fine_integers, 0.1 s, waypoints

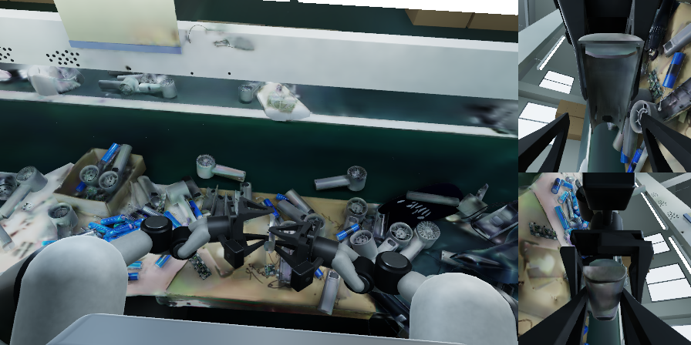R 359 -8 144, 31 94 -13, 37 1 93, 32. L 397 7 132, 26 -96 -10, -37 -1 -93, 72. Camera -24 10 758, 68 3 -73, 8 -100 3
35929,-804,14430,-7737,-22095,-20563,3175,39697,668,13214,7060,-21649,20620,7239

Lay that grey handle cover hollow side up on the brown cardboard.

35742,-696,14326,-7702,-22076,-20507,0,39534,524,13189,6777,-21709,20533,7344
